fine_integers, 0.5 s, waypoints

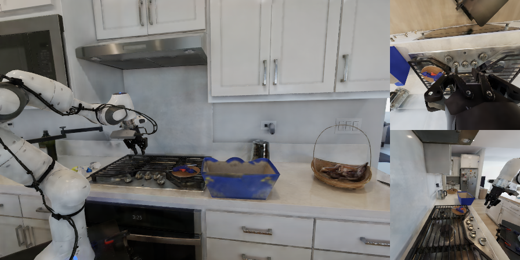R 353 217 226, 25 16 -95, -63 77 -4, 44. Camera 51 -812 519, 54 82 -17, 83 -55 -3
35269,21732,22650,-9645,26744,924,4355

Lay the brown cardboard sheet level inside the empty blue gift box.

40917,2600,25428,-5327,27988,-509,4373
